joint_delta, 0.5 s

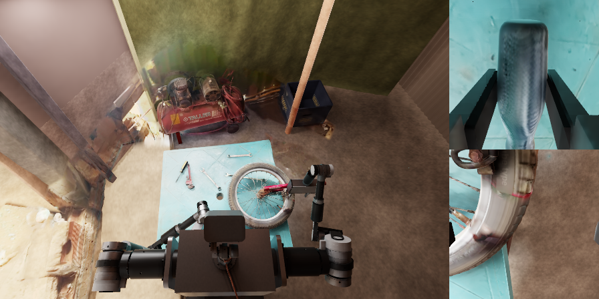R joints 124 -73 -85 -105 18 141 0, 394 -418 150, -2 1 -100, 1 -100 -1, 82. L joints -93 -98 156 -116 -18 137 33, 190 140 53, -30 13 -94, -88 35 33, 25. Camera -130 6 1438, 55 -1 -84, -1 -100 0

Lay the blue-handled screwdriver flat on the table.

L503503511506495497519476
